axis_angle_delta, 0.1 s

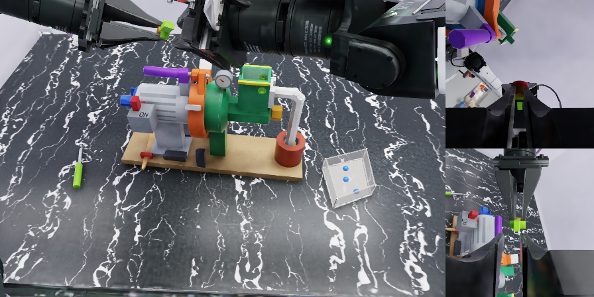R 271 68 277, 34 93 -14, 73 -16 67, 22. L 310 115 255, 19 -88 -44, 70 -19 69, 11. Camera -104 -8 483, 67 5 -74, 6 -100 -2

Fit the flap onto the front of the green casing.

right position: 0.2 1.1 0.9; rotation: 0.78 -0.59 -0.20 2.3; gripper: 2.2
left position: 0.0 0.0 0.0; gripper: 0.0
